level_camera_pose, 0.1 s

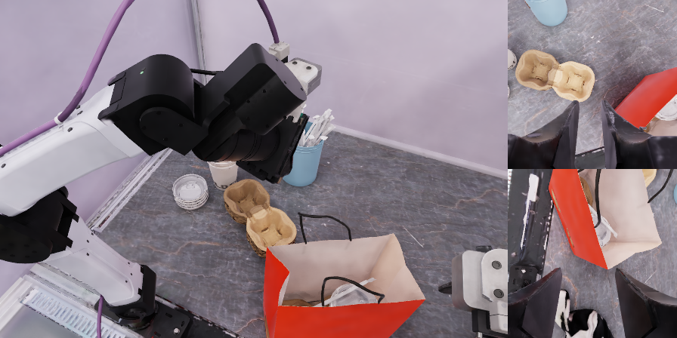R 218 381 123, -64 67 37, 23 -29 93, 55. L 43 370 349, 53 60 60, 77 -3 -64, 22. Camera 733, 0 74 67, 100 0 0
R554595281436567537523471593055 L511592337553560560577497436022

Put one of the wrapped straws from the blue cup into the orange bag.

R554595281436568537523471593056 L506599344542559568587493452022
